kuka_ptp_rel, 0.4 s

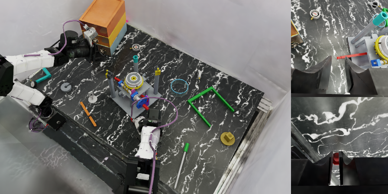R joints 29 70 37 -49 -8 -43, 152 -225 45, 4 16 -99, 95 -31 -1, 13. L joints -2 69 38 6 20 -9, 358 228 174, 84 -38 -39, -29 -92 28, 30. Camera -167 -423 1105, 42 31 -85, 60 -80 1

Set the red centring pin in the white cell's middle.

R: PTP_REL {A1 0.23, A2 -0.23, A3 0.32, A4 0.01, A5 -0.35, A6 0.10}
R: GRIP(0.3)
L: GRIP(29.9)
